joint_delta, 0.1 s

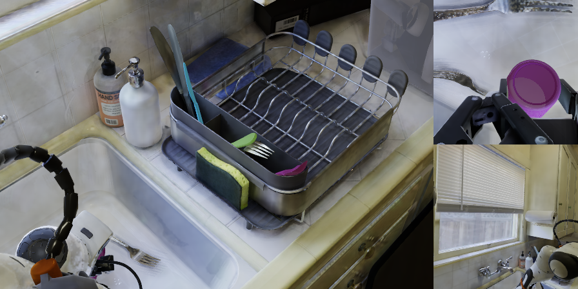R joints 9 60 -14 -97 29 182 -2, 720 -111 -109, 41 -18 -89, 40 92 0, 59. Camera 91 -25 868, 58 -36 -73, -52 -85 0

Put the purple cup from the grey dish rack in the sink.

R500500500500500500500466
